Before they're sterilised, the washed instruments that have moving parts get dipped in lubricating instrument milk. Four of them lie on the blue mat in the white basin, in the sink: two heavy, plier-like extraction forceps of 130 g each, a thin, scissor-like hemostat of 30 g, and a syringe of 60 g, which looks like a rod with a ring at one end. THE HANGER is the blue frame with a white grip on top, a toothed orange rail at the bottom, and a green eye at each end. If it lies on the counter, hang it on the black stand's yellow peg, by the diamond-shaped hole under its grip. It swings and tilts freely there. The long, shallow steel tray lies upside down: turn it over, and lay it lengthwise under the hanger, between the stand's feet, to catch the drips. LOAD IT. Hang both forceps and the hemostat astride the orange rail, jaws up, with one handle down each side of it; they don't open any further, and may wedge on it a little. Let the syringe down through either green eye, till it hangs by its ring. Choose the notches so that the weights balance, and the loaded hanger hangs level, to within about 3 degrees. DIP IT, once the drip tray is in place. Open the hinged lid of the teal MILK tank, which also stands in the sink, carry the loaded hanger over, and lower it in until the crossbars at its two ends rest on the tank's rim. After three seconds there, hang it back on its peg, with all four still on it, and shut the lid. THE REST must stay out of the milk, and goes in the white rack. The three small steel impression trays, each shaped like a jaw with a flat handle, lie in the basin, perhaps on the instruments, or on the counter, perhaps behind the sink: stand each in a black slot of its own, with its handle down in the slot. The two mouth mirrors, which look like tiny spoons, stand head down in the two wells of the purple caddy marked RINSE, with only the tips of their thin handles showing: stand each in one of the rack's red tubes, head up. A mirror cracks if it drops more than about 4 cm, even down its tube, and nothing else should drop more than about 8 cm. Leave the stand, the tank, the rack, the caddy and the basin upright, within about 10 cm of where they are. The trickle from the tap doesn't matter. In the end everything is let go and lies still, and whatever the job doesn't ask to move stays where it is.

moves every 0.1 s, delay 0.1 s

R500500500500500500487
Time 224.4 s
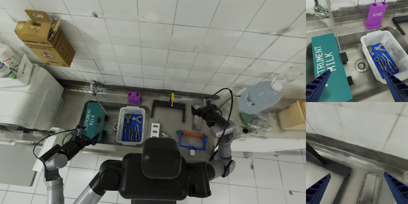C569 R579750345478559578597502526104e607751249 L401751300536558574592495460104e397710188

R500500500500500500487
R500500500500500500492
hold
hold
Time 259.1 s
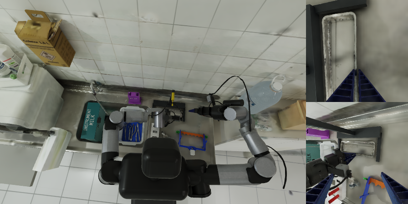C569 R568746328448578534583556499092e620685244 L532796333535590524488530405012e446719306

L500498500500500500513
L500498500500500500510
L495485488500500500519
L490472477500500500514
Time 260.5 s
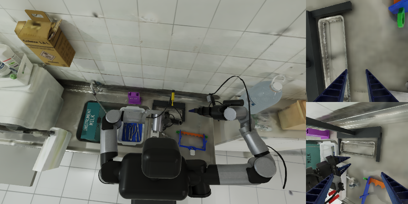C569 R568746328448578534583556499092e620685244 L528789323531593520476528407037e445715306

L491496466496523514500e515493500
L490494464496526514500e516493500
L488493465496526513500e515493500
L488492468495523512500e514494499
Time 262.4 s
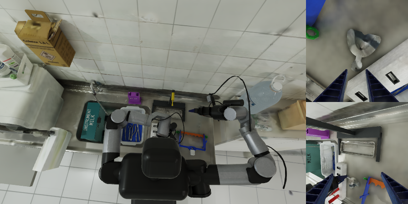C569 R568746328448578534583556499092e620685244 L520787301508600498425505434037e452712306

L500504500
L500504500500500499500
L500504500
L499503500
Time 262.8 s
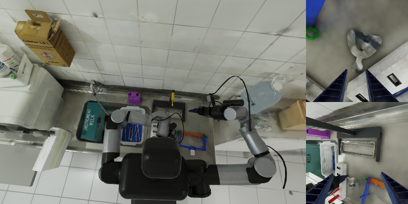C569 R568746328448578534583556499092e620685244 L520789301509600498425505434037e452713306

L499502500
L499503500
L499504501
L500504500
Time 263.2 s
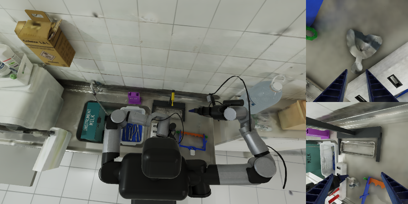C569 R568746328448578534583556499092e620685244 L520790301509600498425505434037e451713306

L500504500499500499500
L500503500
L499502501
L500503501
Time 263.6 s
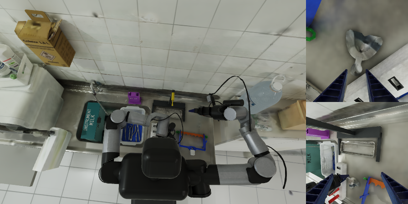C569 R568746328448578534583556499092e620685244 L520791300510599497425506434037e451714306

L500504501
L500504501
L500504500
L500503500
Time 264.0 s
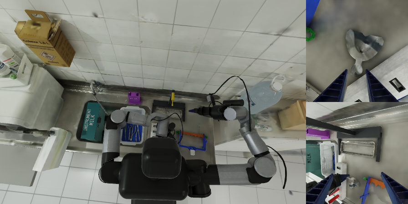C569 R568746328448578534583556499092e620685244 L520792301510599497425506434037e450715306

L500503500
L500503501
L500504501
L500504501
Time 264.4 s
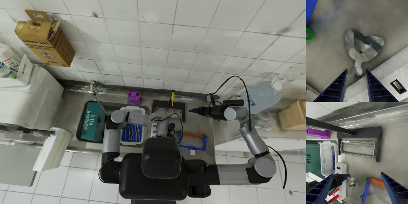C569 R568746328448578534583556499092e620685244 L520793301510599497425506434037e451715306

L500504500
L500502500
hold
hold
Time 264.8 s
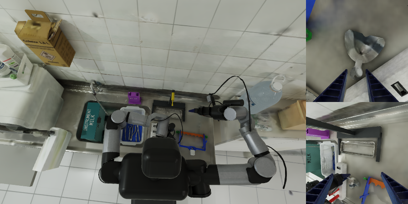C569 R568746328448578534583556499092e620685244 L520794301510599497425506434037e451716306

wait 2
L500501500500500500463
L500501500500500500463
L500500500500500500477
L500500500500500500479
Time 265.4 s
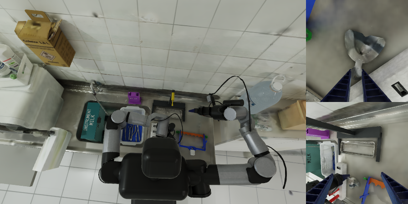C569 R568746328448578534583556499092e620685244 L520794301510599497425506434022e451715306

L500500500500500500479
L500500500500500500479
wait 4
L500490500
L500480500
L500470501
L500467500
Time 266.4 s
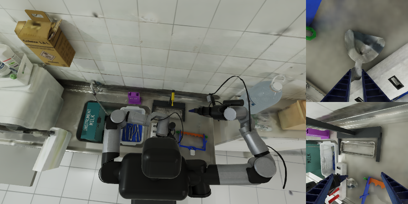C569 R568746328448578534583556499092e620685244 L519787301509600497425505434022e450712306

L500463500
L500460500
L501475500
L501491501
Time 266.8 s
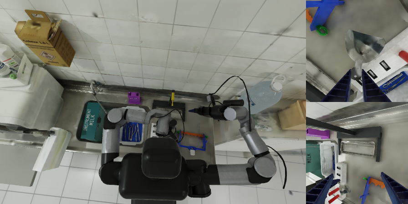C569 R568746328448578534583556499092e620685244 L520774301510599497425506434022e450706306

hold
hold
L499499497497498500490e498502500
L499499490489494497490e490510501
L499496482479489493490e478521501
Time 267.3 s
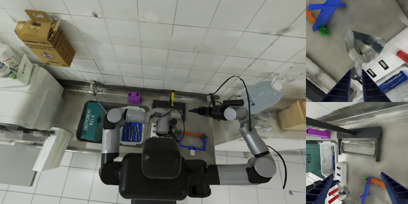C569 R568746328448578534583556499092e620685244 L519774299511599491428502431022e447708306

L499490478470484489490e468531499
L500482480464480485490e461537495
L499474488462477483490e456540489
L496467499462476481490e455540484
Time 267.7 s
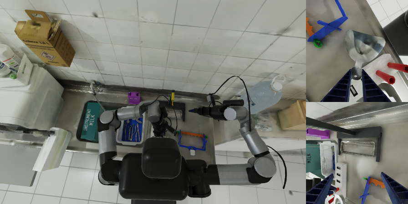C569 R568746328448578534583556499092e620685244 L519767290537579452446476419022e434720304

L491464511464476480490e456537479
L486465521468476482490e460532476
L483469526474479484490e467525476
L483477524481483487490e475518480
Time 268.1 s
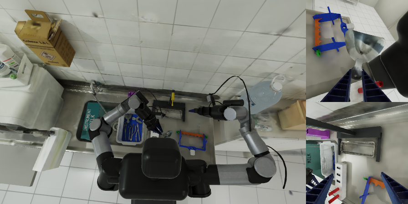C569 R568746328448578534583556499092e620685244 L514752296572538441462451422022e419733296

L488487517489489492490e484510487
L494495507496496497490e494504495
L499498501
hold
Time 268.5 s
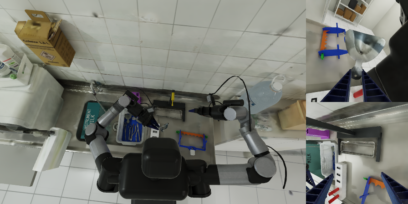C569 R568746328448578534583556499092e620685245 L510749300579528445466446423022e414737292

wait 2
R486497496501494500500e502507503
R451489484506480501500e504518510
R415479467514464502500e504526518
R401472451521455500500e501530526
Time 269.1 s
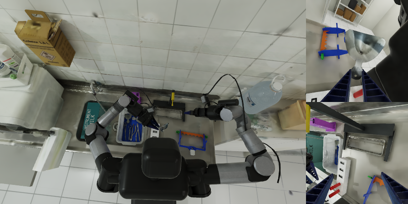C569 R550742322439574526579556525092e621691249 L511749300579528445466446423022e414737292

R409472441525453498500e496529533
R431478445524459496500e493521532
R461488463517474497500e493511523
R484495484508489498500e497504509
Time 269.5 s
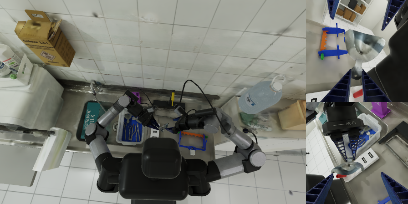C569 R522734301431571512551538577092e620700259 L511749300579528445466446423022e414737292

R497499496502498499500
hold
hold
hold
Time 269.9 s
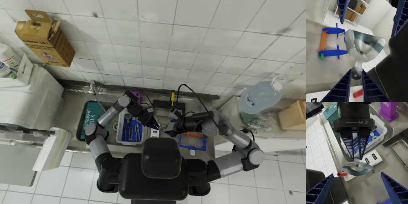C569 R521733300431571512550536579092e619701261 L511749300579528445466446423022e414737292

hold
R496505501
R492509501
R490510500
R492508500
R494506500500500501500
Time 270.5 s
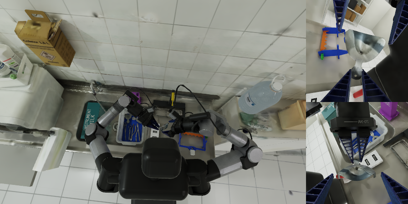C569 R518737301431571512551536578092e618702263 L511749300579528445466446423022e414737292

R495505500
R496506500
R496505500
R496505500
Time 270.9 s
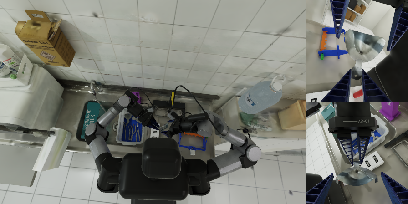C569 R516739301431571512551536578092e618704264 L511749300579528445466446423022e414737292

R496504500
R497502500499500500460
R498500500500500500460
R500500501500500500460
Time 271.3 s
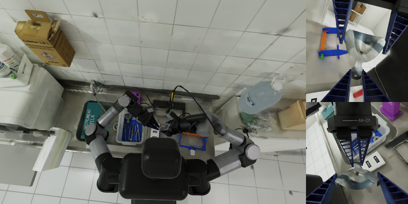C569 R515740301431571512551537578074e617704265 L511749300579528445466446423022e414737292

R500500501500500500460
R500500500500500500460
R500500501500500500460
hold
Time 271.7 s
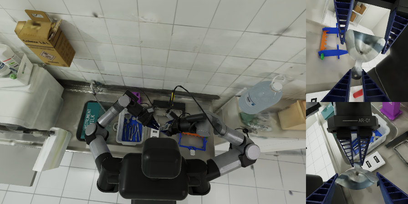C569 R515740301431571512551537578074e617704265 L511749300579528445466446423022e414737292

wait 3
L500499500500500500517
L500499500500500500517
L500500500500500500514
hold
hold
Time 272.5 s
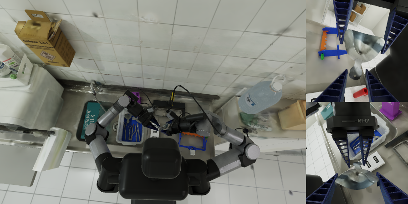C569 R515740301431571512551537578074e617705265 L511749300579528445466446423037e414736292

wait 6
L494499505e500497502
L481496517500500501500e498489504
L466490530e497480507
L458483535e497475508
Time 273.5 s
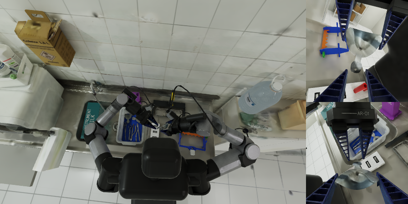C569 R515740301431571512551537578074e617705265 L503747306578528445465446424037e413733293

L460481531e497477507
L472485521500499499500e499484505
L489494509e499493502
L497500502
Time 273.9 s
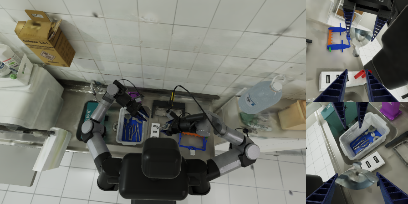C569 R515740301431571512551537578074e617705265 L492741314579527445465446423037e412726295

hold
hold
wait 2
L500504501500499502500e500500500
L500515503502498505500e498500499
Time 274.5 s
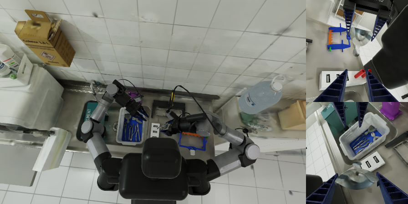C569 R515740301431571512551537578074e617705265 L492741315579528446466446423037e411726295

L498530504504497510500e496501498
L495544506505496515500e495502496
L492554508507495518500e493502495
L487562510510495520500e491503494
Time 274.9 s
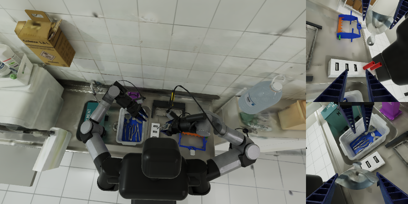C569 R515740301431571512551537578074e617705265 L490758318575547454482447417037e409726294

L480568511512495521500e490503492
L475569513514495521500e489503491
L469567514516497521500e489503491
L467561514517499520500e489502491
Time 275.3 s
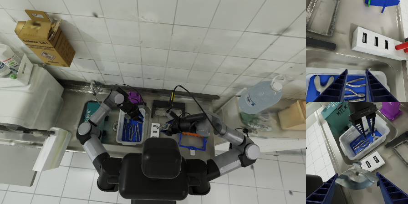C569 R515740301431571512551537578074e617705265 L479787325558577473503464407037e405727291

L466555515517500519500e489502491
L467548514518502517500e490502491
L470539513518504514500e489502490
L475531511516506511500e490501491
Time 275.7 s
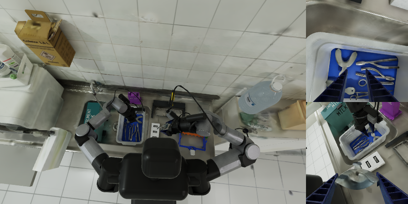C569 R515740301431571512551537578074e617705265 L465807332536593496507493401037e401728287

L481524509515506509500e492501492
L485519507513506507500e493501493
L491514503510506505500e494501494
L494509502507505503500e496500496
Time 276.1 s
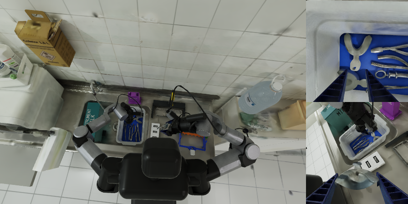C569 R515740301431571512551537578074e617705265 L458815337526596512498513401037e398728284

L498505500504503501500e498500498
L499502500e499500499
hold
hold
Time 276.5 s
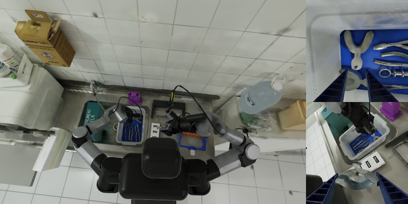C569 R515740301431571512551537578074e617705265 L458816337525596514495516401037e397728283

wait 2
R499500500e500500500
R498501500498502500490e499501503
R496503501495504500490e496502507
R493506502493506499490e494503512
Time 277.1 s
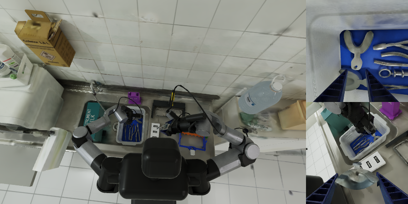C569 R514741301431571511552539576074e616705267 L458816337525596514495516401037e397728283

R492508503491507498490e491504516
R490509502489508498490e488504519
R488511503488509497490e486503522
R487514503487510495490e482501525
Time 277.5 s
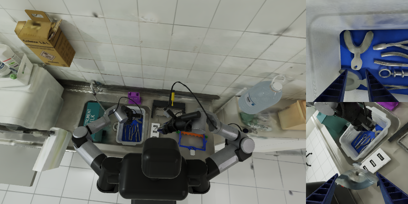C569 R510744302434575508562548562074e611706275 L458816337525596514495516401037e397728283

R486516502487511493490e479498526
R486518501488511491490e477496527
R487519501488512490490e474494527
R489521502490513488490e472492525
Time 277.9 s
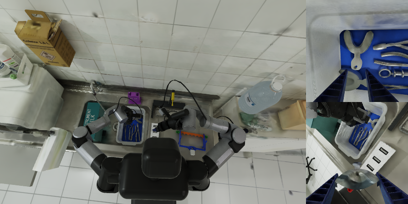C569 R504752302444583503577550540074e602705285 L458816337525596514495516401037e397728283

R491522503492514486490e469489525
R493522503494514485490e467486522
R496522506496515484490e467484520
R500521508499515484490e467483517
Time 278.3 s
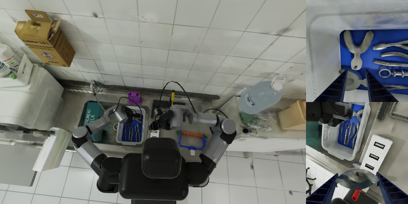C569 R501761303464593505592535517074e589700294 L458816337525596514495516401037e397728283

R503519510502515485490e468483513
R505517512503515485490e469483510
R507514514505514486490e470484508
R508511515506513488490e474485505
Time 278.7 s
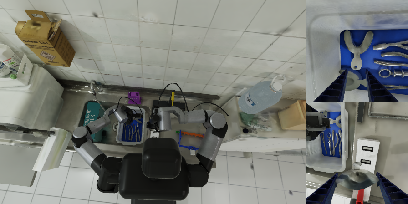C569 R502768307486598514599515497074e577694299 L458816337525596514495516401037e397728283

R508508514506511490490e478487503
R507505513506509492490e482489502
R506503510505507494490e487492501
R504501507503504496490e492495500
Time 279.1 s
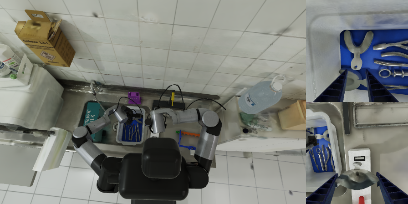C569 R504770312500597523599504485074e569690300 L458816337525596514495516401037e397728283

R502500504e497498500
R501500502
hold
R501500501
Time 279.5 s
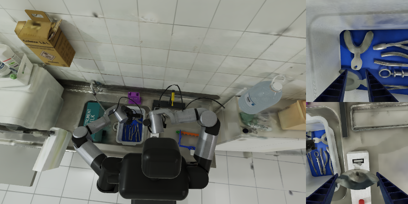C569 R505771312501597524599503484074e567689300 L458816337525596514495516401037e397728283

R501500502
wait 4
R501502500
R501505499
R500506498
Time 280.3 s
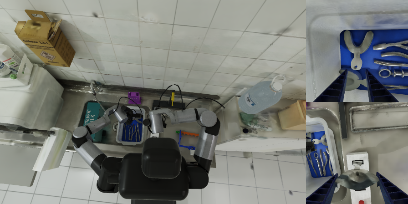C569 R505771313502597525599502483074e567689300 L458816337525596514495516401037e397728283

R499505497
R499505498
R500507498
R500508498
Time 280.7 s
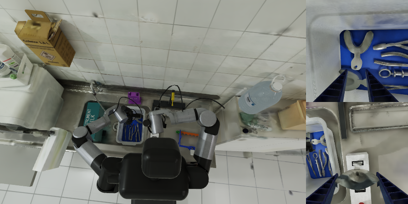C569 R505773313502597525599502483074e567690301 L458816337525596514495516401037e397728283

R499506498
R499505498
R500500500
hold
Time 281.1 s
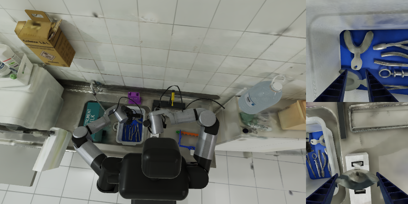C569 R505774313502597525599502484074e567690301 L458816337525596514495516401037e397728283

hold
hold
R500495500
R500490500
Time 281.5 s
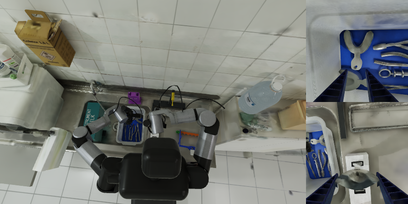C569 R505773313502597524599502484074e567690301 L458816337525596514495516401037e397728283

R499491501
R499496501
hold
hold
